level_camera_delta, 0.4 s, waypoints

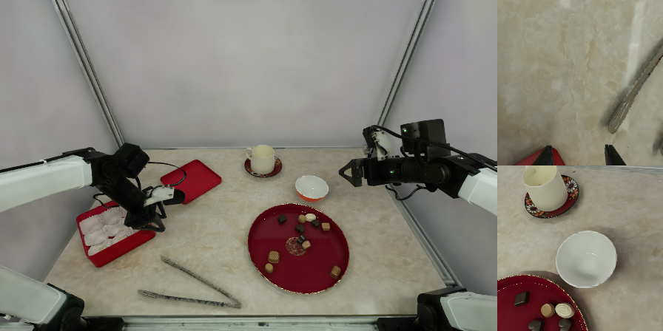R 293 429 489, -38 62 69, 92 17 35, 90. L -244 540 404, 41 91 5, 17 -2 -98, 37. Camera 666, 0 64 77, 100 1 0

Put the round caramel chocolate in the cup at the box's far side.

R500500500 L672496455493452525501
